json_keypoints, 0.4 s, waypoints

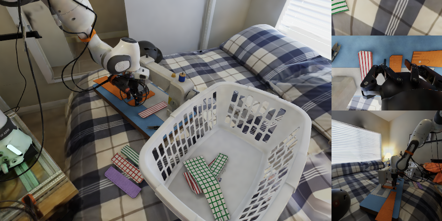R 538 -106 82, -6 4 -100, 7 100 3, 66. Camera 91 -713 732, 55 45 -70, 65 -76 2
{"arm": {"points": [544.9, -110.0, 201.2, 535.0, -148.3, 80.1, 540.7, -62.9, 82.9]}}

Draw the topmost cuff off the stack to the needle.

{"arm": {"points": [495.9, -113.9, 308.7, 484.6, -157.8, 187.4, 491.1, -60.4, 190.8]}}
